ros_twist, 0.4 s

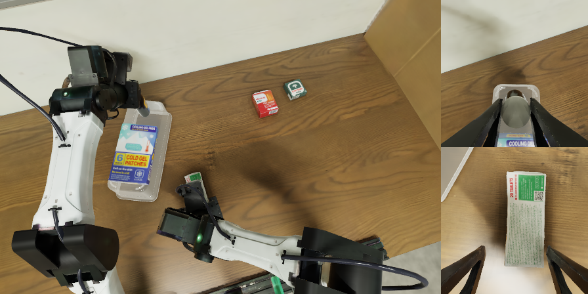R 260 39 39, 49 2 -87, 6 -100 1, 72. L 586 131 208, 60 -23 -77, -34 -94 1, 30. Camera 153 1 766, 35 -10 -93, -27 -96 0

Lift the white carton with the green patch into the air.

right_twist: {linear: {x: 0.014, y: 0.001, z: -0.022}, angular: {x: 0.01, y: 0.00, z: 0.00}}
right_gripper: {position: 0.064}
left_twist: {linear: {x: 0.000, y: 0.000, z: -0.005}, angular: {x: 0.00, y: 0.00, z: 0.00}}
left_gripper: {position: 0.028}
